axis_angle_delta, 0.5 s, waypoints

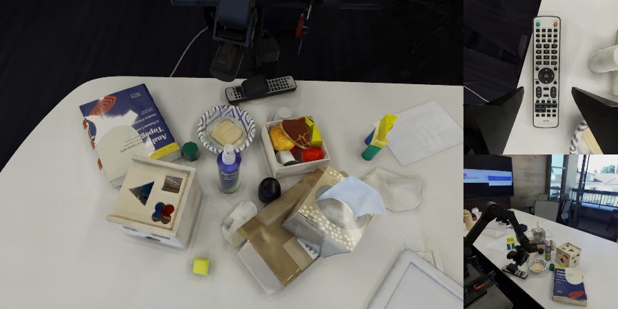R 302 -56 55, -7 27 -96, 97 26 0, 71. Camera 848 -110 693, -45 0 -89, -1 100 0

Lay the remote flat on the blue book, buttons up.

position: -0.3 0.9 -3.3; rotation: 0.27 0.51 -0.81 0.4; gripper: 7.2
